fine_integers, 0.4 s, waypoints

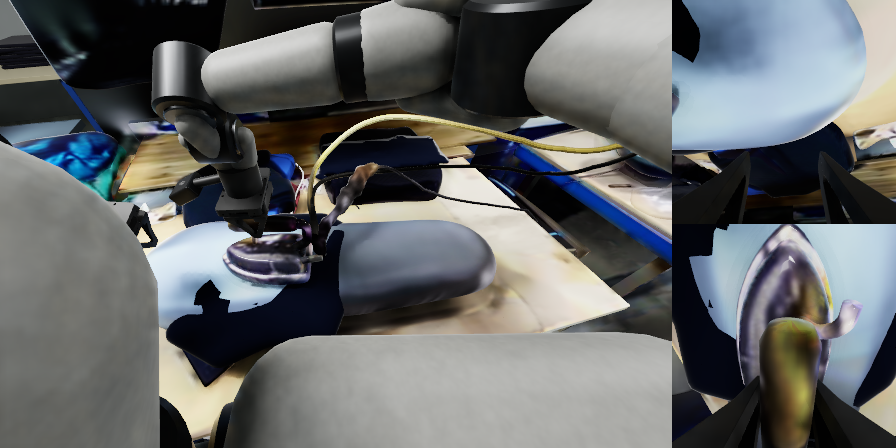R 375 198 231, -1 -1 -100, 100 3 -1, 30. L 357 413 214, 33 -4 -94, 9 100 -1, 45. Base. Camera 62 58 571, 68 0 -73, -1 -100 -1
37452,19787,23068,21917,22482,-151,3035,35721,41318,21424,1269,27955,-339,4531,0,0,0

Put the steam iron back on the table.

37186,17464,25103,22188,22354,-335,0,35716,41315,21413,1250,27967,-347,4454,21,5,-3
